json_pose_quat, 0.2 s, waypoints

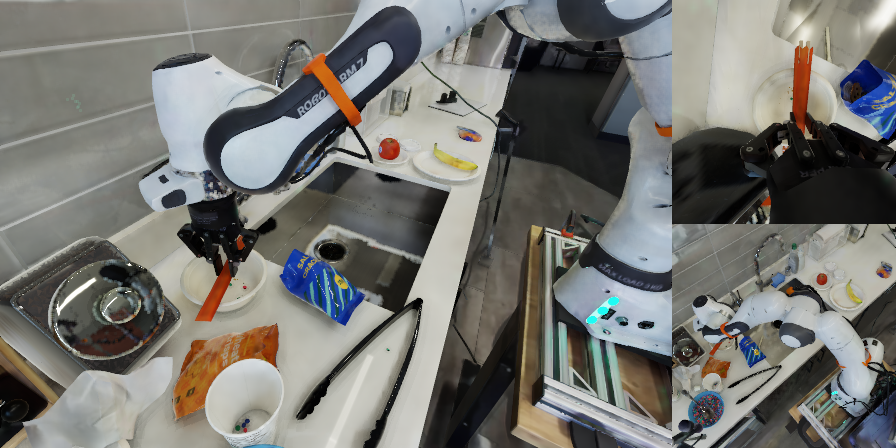R 628 348 246, -1 1 -100, -92 -39 1, 24. Camera 272 637 677, 35 -72 -60, -88 -48 6
{"arm": {"position": [0.628, 0.348, 0.246], "rotation": [0.000, -0.835, 0.550, 0.005], "gripper": 0.024}}

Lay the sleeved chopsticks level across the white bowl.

{"arm": {"position": [0.634, 0.349, 0.240], "rotation": [0.000, -0.835, 0.549, 0.002], "gripper": 0.014}}
